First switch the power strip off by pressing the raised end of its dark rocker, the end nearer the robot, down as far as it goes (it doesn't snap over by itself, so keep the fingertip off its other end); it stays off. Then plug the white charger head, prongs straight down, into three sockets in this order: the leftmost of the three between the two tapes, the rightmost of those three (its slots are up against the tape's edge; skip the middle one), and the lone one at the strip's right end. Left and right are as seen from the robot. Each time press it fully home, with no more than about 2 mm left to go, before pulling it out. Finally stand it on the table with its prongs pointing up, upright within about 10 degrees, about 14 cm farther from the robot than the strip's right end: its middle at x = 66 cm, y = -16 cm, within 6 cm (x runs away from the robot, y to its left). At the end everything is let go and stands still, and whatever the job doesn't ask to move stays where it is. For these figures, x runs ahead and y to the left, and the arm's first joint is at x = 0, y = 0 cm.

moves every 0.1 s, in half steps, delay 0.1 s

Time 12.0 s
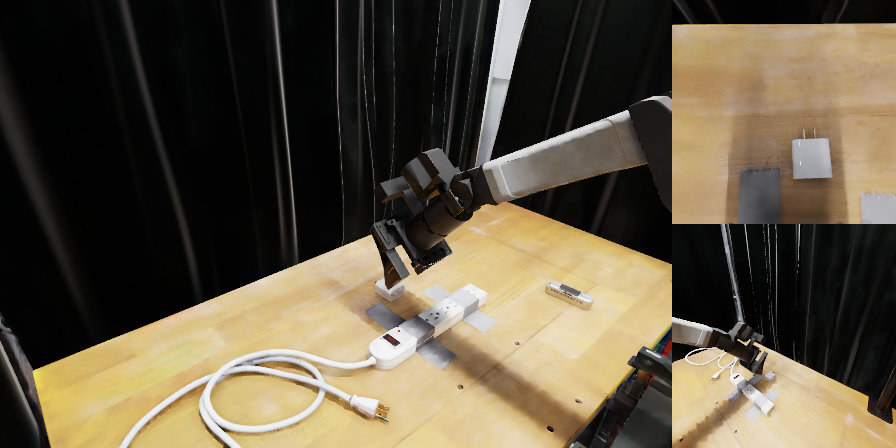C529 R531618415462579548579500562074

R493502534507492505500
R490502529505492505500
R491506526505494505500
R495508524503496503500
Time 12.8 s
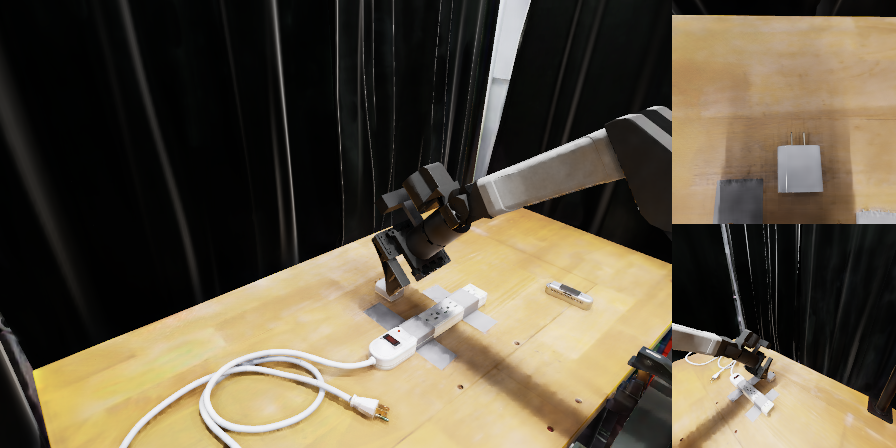C529 R532625419461579548578500563074

R495496522505496505500
R496494519503496503500
R498494517
R498494517503496503500
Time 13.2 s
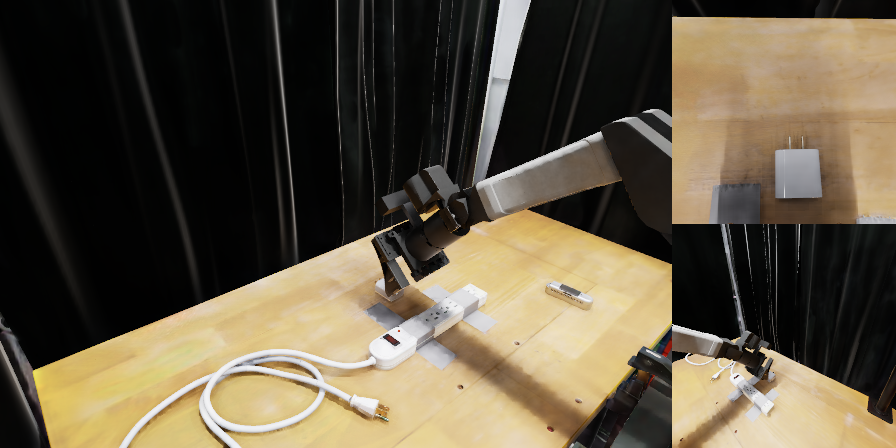C529 R532626420461578549578500563074

R497492515503496503500
R497490515503496503500
R497490513
R496492509
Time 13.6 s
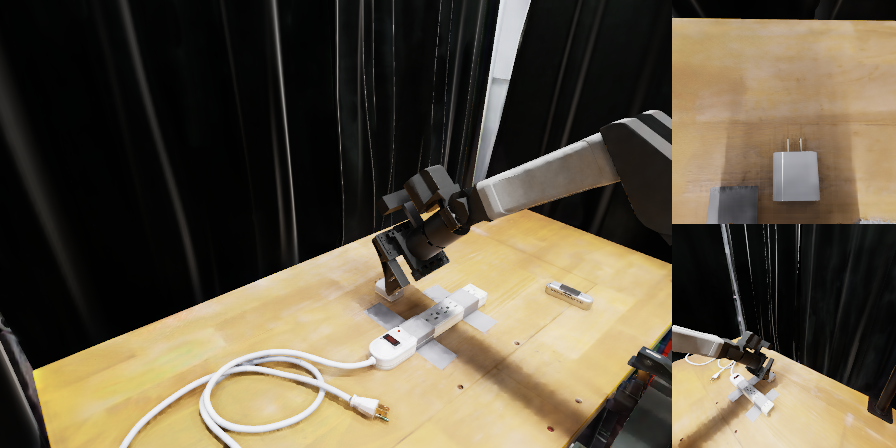C529 R532625421460577549577500563074

R497496505
hold
hold
hold
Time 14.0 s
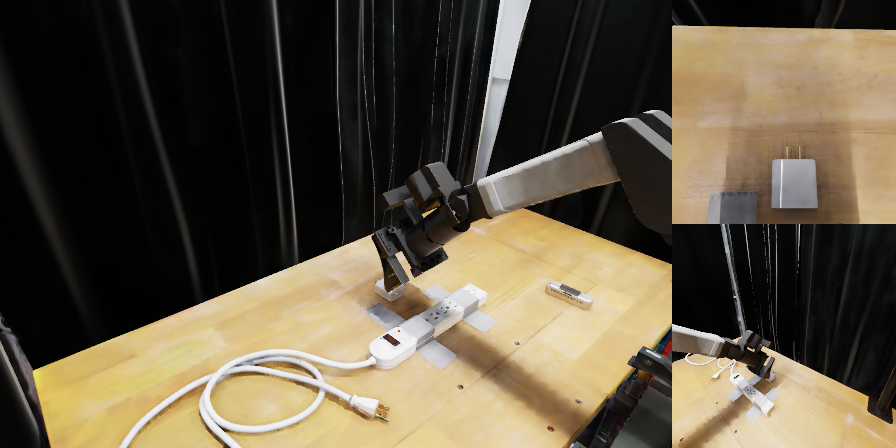C529 R531625422458576549577500564074

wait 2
R494512510
R488526519
R487536523
R490538519
R495528515
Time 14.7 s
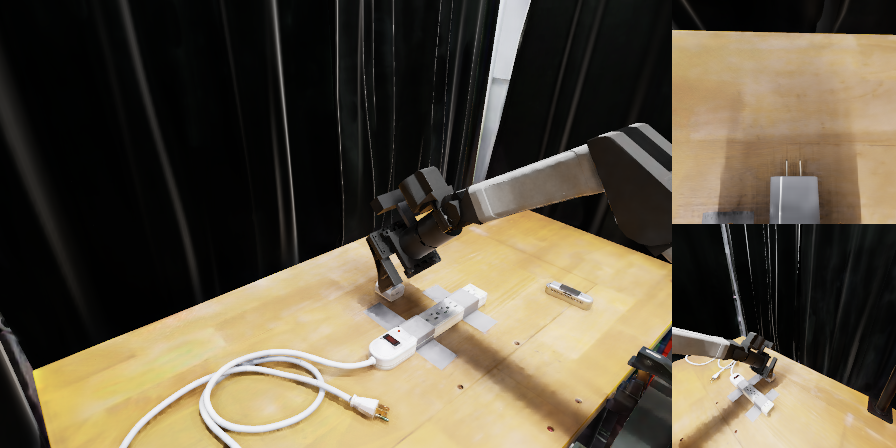C529 R529628425458576550577500564074

R493518514
R495512513
R494510511
R497512507
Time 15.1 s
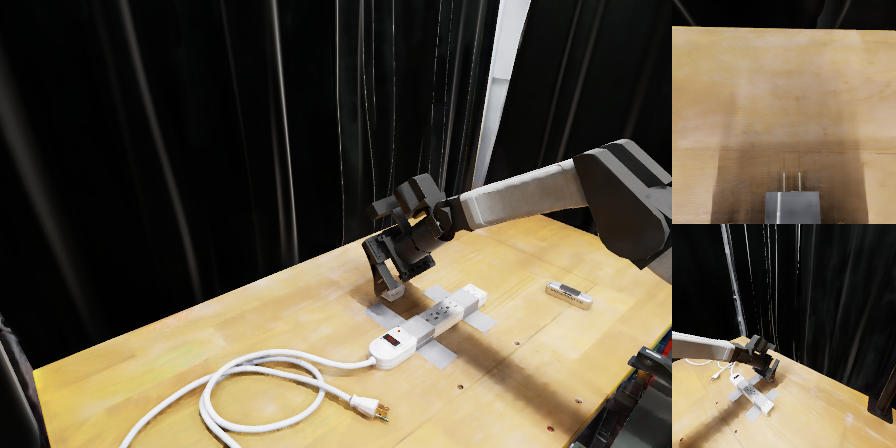C529 R527632428458576550577500564074

R497514505
R497516505
R497516505
R498512502
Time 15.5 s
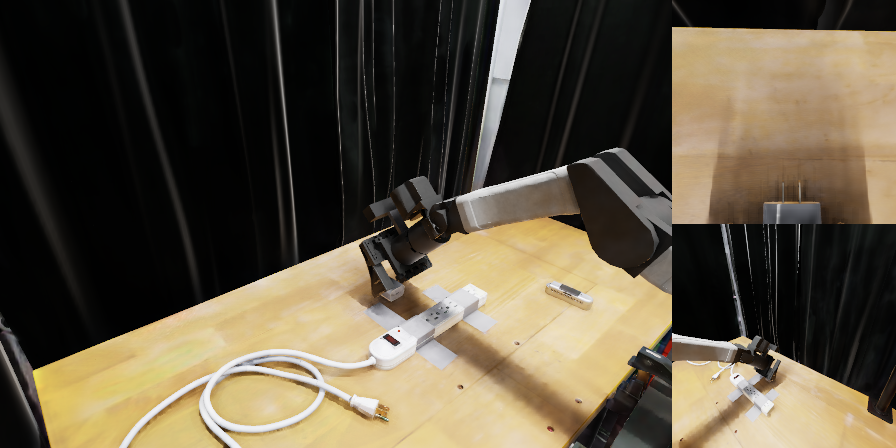C529 R526634430458576550577500564074

R500506500
hold
hold
hold
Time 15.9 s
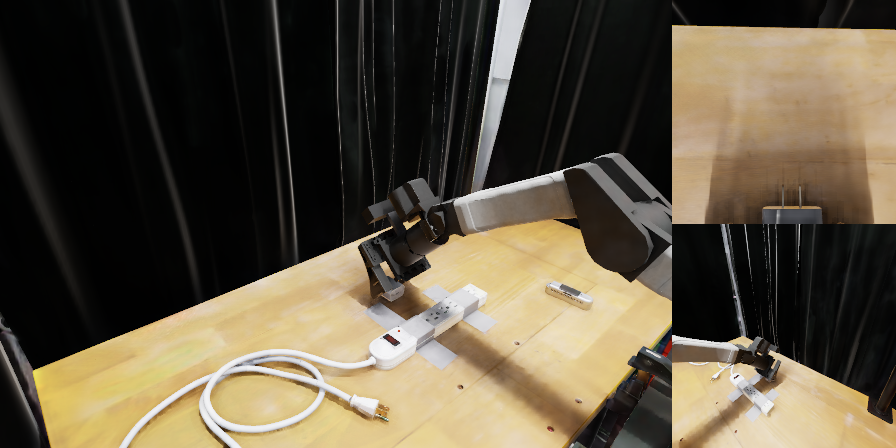C529 R526635430458576550577500564074

R503504495
R503502497
R502502498
R502502498
hold
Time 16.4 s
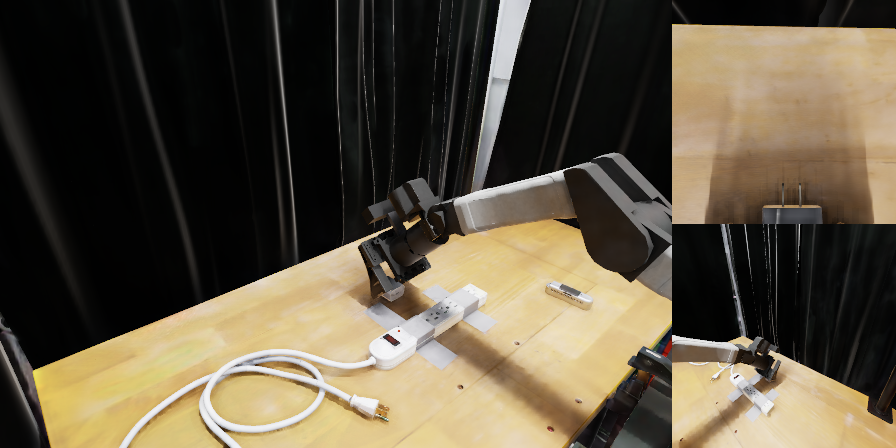C529 R526635430459576549577500564074

R502502500500498498460
R502502500500498498460
R500500500500500500473
R498498502500500502493
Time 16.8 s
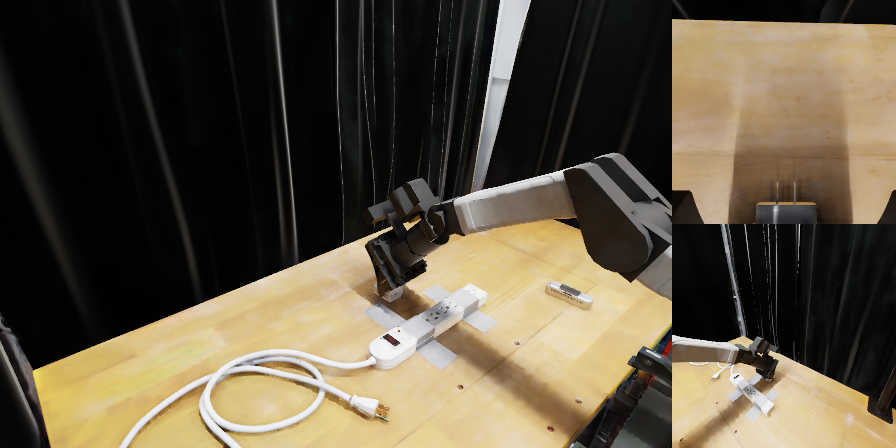C529 R526635429459577549576500565039

R498498502500500500493
R498498502500500500493
hold
hold
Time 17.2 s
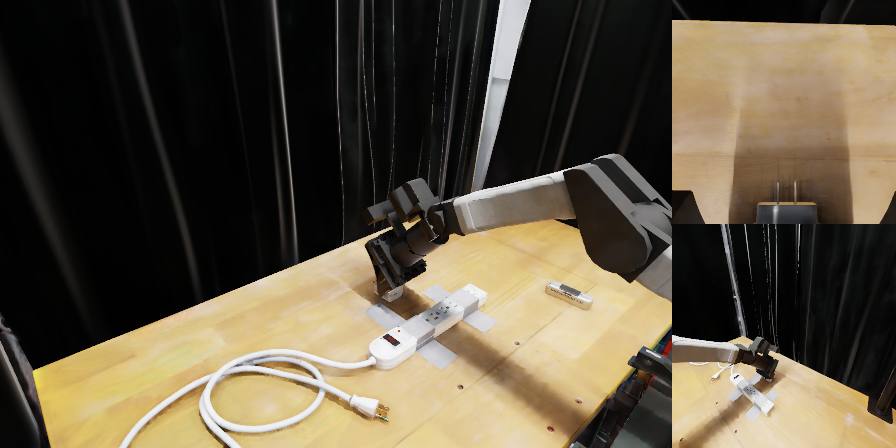C529 R526635430459577549576500565039

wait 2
R507456494500496500490
R512414487500492500490
R532408468502480502490
R542402458507470505490
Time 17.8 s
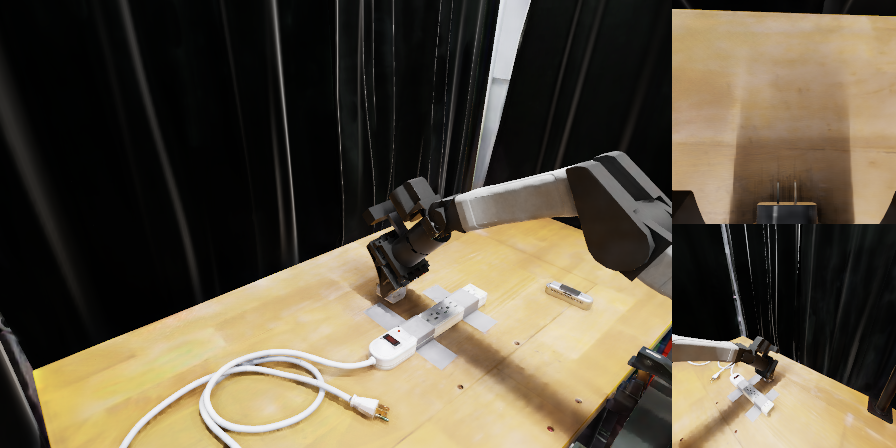C529 R528634427460580545575501566039

R537408463510468506490
R540420458508462507490
R542434450508456507490
R536444451508460507490
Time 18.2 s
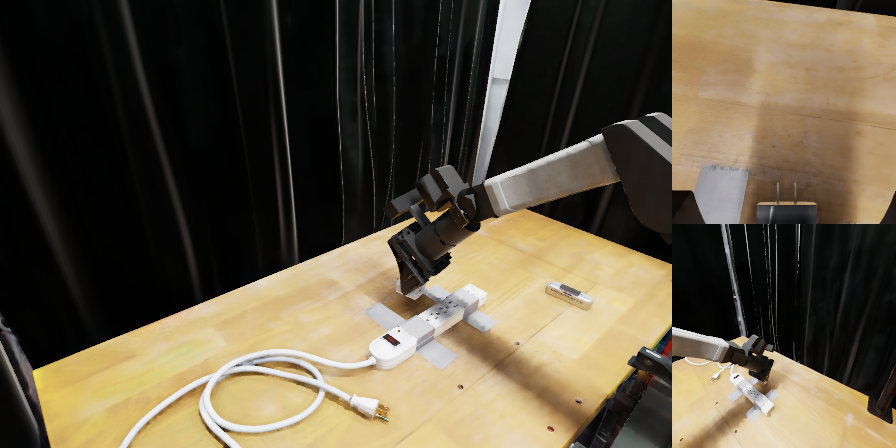C529 R537628420453580538565501576039

R536446451508458508490
R539446446510456508490
R532444452510460508490
R537444453512460508490
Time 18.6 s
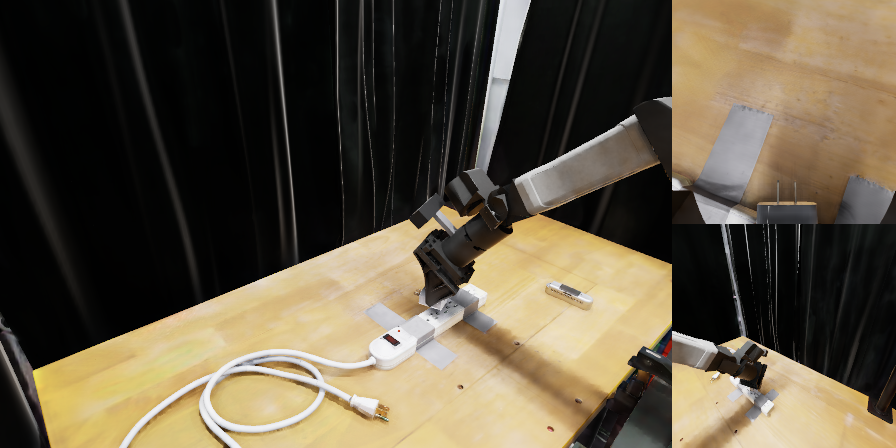C529 R546627411446580527549504587039

R540446448512456508490
R536450451510460508490
R540456450510458508490
R545462443510456508490
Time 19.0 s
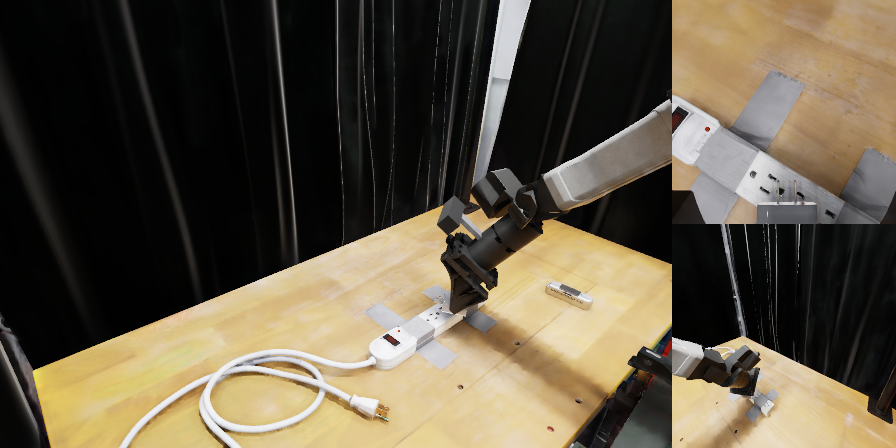C529 R554625403441579516532505594039

R537464447510460508490
R531478456512464508490
R526490461512466508490
R518506469510474506490
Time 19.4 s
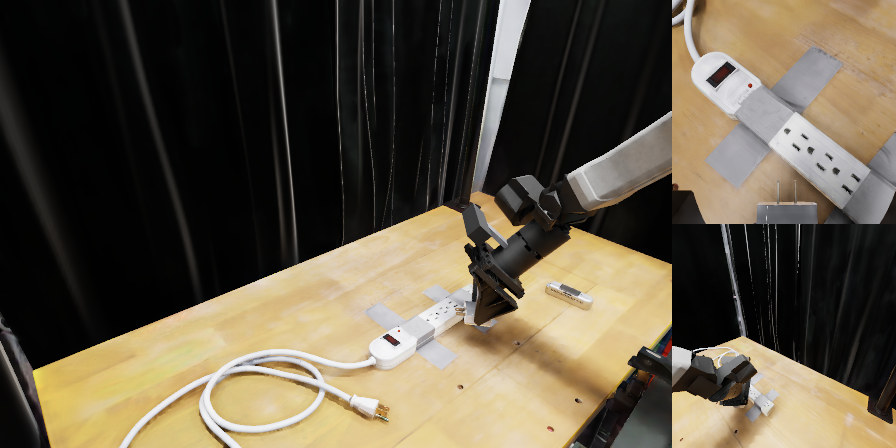C529 R561625396438578506515505599039

R508514482510484506490
R498516490507490505490
R497518488503494503490
R502526481
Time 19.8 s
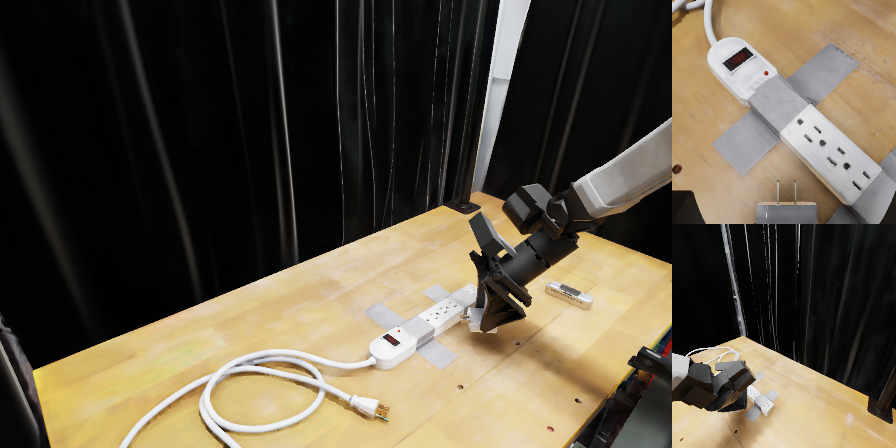C529 R562627395436576504508501600039

R504530481
R504528479
R504522481
R504522481
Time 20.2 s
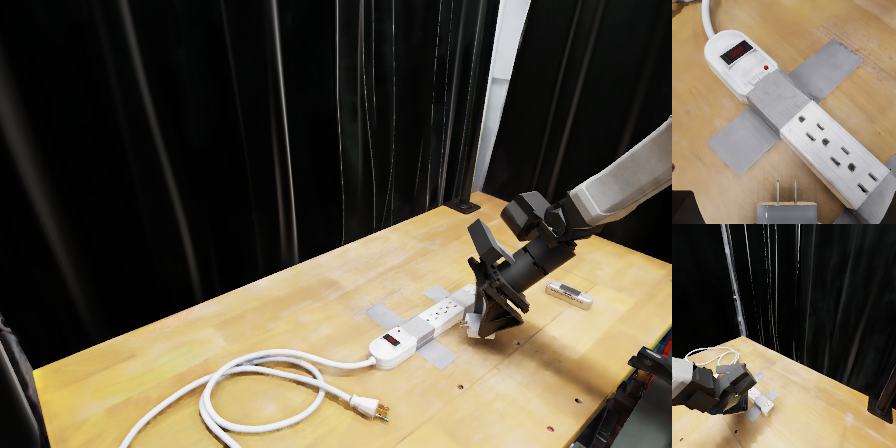C529 R562631395435576504507500600039

R504522481
R504526481
R505522478
R506516480
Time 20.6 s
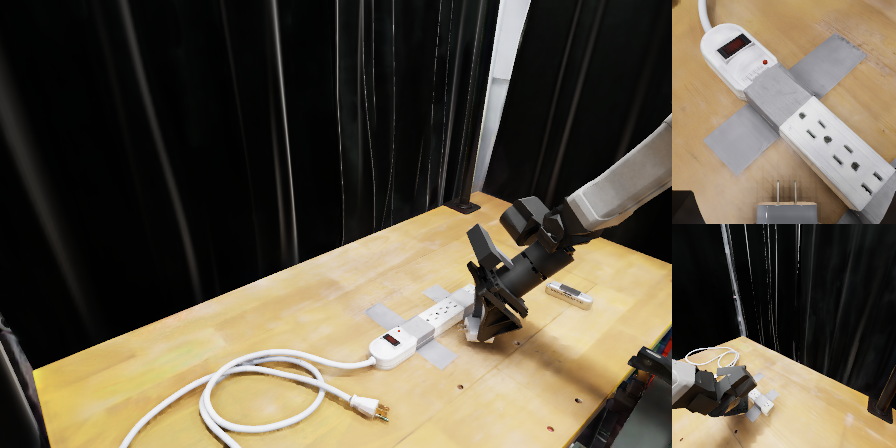C529 R562633395435576504507500600039

R504510481
R502506483
R502506483
R504506483
